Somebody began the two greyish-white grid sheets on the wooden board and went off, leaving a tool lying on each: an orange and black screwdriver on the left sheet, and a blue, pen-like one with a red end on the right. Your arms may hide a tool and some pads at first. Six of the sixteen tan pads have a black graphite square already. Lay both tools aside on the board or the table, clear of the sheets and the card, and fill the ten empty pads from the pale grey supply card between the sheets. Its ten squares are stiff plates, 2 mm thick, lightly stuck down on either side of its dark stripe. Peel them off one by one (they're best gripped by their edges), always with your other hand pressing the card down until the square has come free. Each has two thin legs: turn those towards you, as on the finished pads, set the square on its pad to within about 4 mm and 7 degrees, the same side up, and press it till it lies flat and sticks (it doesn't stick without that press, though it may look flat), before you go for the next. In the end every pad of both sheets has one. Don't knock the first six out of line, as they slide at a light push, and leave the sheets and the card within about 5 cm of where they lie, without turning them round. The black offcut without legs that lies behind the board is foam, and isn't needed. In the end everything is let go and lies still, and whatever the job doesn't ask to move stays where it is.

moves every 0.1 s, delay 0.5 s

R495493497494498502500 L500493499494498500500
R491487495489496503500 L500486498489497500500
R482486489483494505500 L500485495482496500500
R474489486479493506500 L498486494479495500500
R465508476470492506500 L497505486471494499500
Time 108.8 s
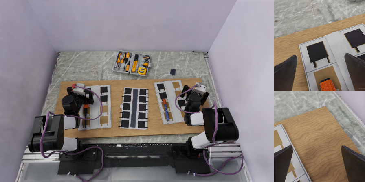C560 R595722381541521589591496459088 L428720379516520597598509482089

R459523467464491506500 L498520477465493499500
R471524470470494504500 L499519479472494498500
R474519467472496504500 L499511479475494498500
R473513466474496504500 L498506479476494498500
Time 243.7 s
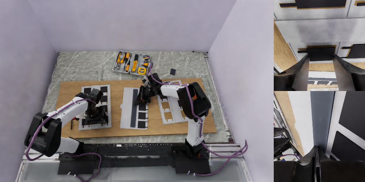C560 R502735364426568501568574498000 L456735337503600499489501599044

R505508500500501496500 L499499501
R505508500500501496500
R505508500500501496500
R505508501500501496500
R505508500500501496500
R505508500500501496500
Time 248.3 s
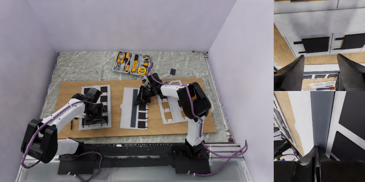C560 R502735364426568501568574498000 L456731339506600507489494599061

R505508500500501496500 L499502497
R505508500500501496500 L500502497
R505507500500501496500 L500502498
R505508500500501496500 L499501498
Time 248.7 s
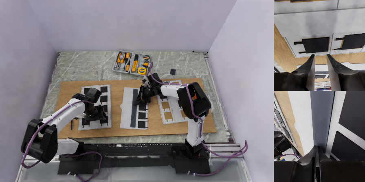C560 R502735364426568501568574498000 L456731339506600507489494599021

R505508500500501496500 L498505497497499501500
R505508500500501496500 L498508495495500502500
R505508500500501496500 L498511494494500502500
R505508500500501496500 L498511494494500502500
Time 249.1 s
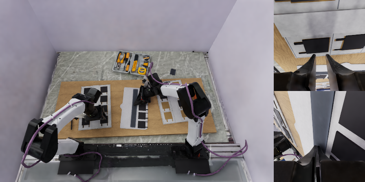C560 R502735364426568501568574498000 L456732339506600506489495599019

R505508500500501496500 L499506497496500501500
R505508500500501496500 L499506496497500501500
R505507500500501496500 L499507496496500502500
R505507500500501496500 L498508495495500502500
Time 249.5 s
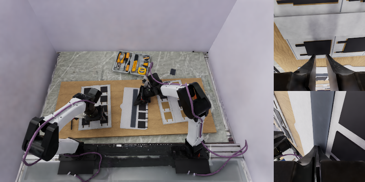C560 R502735364426568501568574498000 L456733338505600503489498599019

R505507500500501496500 L498508495495500502500
R505508500500501496500 L498508495496500501500
R505508500500501496500 L499508495
R505508500500501496500 L498508495
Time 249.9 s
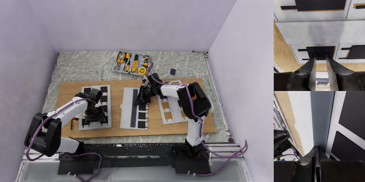C560 R502735364426568501568574498000 L455735337503600499489502599019

R505508500500501496500 L498508495
R505508500500501496500 L498508495
R505508500500501496500 L498508495
R505507500500501496500 L498508495
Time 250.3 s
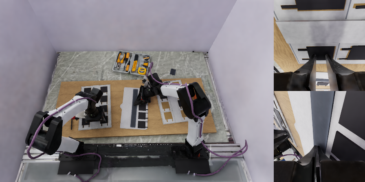C560 R502735364426568501568574498000 L455735337502600497489503599018

R505507500500501496500 L498508495
R505508500500501496500 L498508495
R505508500500501496500 L498508495
R505508500500501496500 L498508495
R505508500500501496500 L498508495
R505507500500501496500 L498508495
R504497503501501496500 L501496502504500499500
R503486505502501497500 L503483509510500497500
R504476504504501498500 L503480508508500497500
R506466504507501500500 L502478506506500498500
R508462509506501493500 L501483502
R507457513504500488500 L500487498499500501500
R501458515502498489540 L501491496499507500500
R496458516503496494540 L504492498501514498500
R495469510500496497540 L510490504505520496482
R496479506498496497514 L515487509508524494482
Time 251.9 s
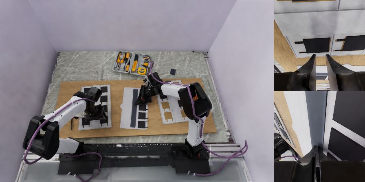C560 R505735365431573504573569497000 L456731339505600503489498599018

R495479508498496498510 L523486516511526492490
R494475513500496499500 L528488521513526491500
R492471516501497500500 L533493524514527490500
R491471516501497501500 L536495527515527490500
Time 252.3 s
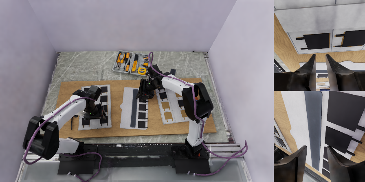C560 R510730372446584509584554497039 L456729339505600502495499600014

R491473514501497501500 L537495529516527489500
R491474513501497501500 L538494531517527489500
R491475513500498500500 L539493532518527488500
R490474513501498500500 L540492532518527488500
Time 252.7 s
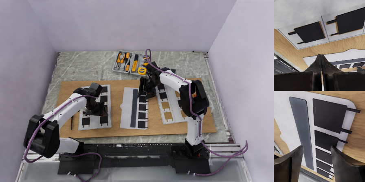C560 R514731375458591505591542496051 L461726341511599506517492598000

R489475513501498500500 L539493531519527487500
R489476511501498500500 L538493530519527487500
R488476510500498500500 L536493528519527487500
R487477508500499500500 L535492528519528487500
